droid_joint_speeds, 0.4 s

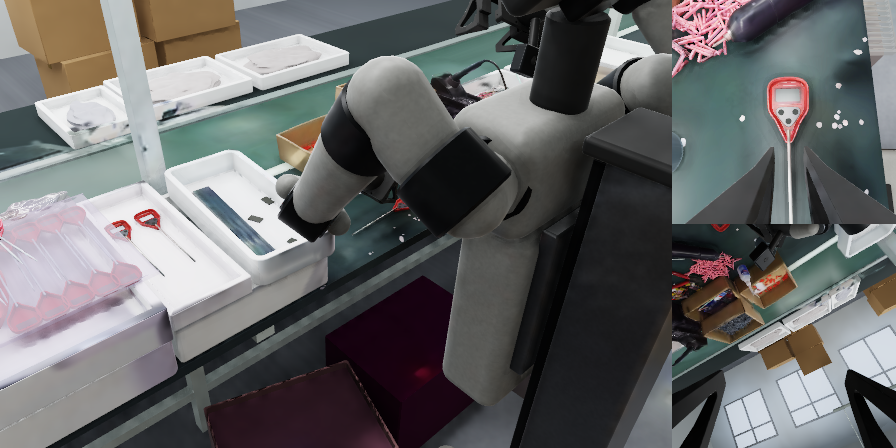R joints 48 68 127 -142 27 -40 -85, 277 -254 434, 77 3 -63, 30 86 41, 89. L joints -33 -6 -58 -70 2 37 -39, 445 -232 50, 3 -64 -77, -100 -4 0, 22. Camera -298 552 726, 63 -53 -57, -65 -76 0

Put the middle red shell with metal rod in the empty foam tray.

[0.00, 0.00, 0.00, 0.00, 0.00, 0.00, 0.00, 0.01, 0.08, -0.08, 0.02, 0.25, -0.10, -0.19, 0.00, 0.75]
